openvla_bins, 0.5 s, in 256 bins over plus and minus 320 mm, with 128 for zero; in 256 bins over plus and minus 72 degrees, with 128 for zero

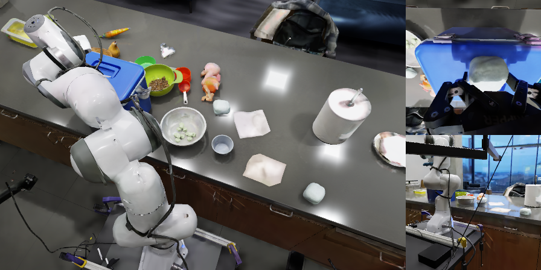R -453 -234 1117, 11 27 96, -93 -31 19, 85. Camera 1141, 0 -52 -86

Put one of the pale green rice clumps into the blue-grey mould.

128 128 128 128 128 128 254
